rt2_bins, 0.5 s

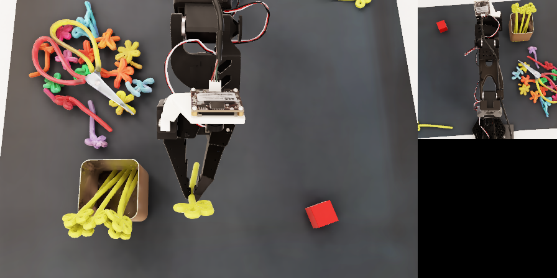R 341 8 179, 89 1 -45, 4 -100 7, 3. Camera 385 14 561, -24 -1 -97, -4 100 0

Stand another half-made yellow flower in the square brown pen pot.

0 136 76 139 125 108 93 253
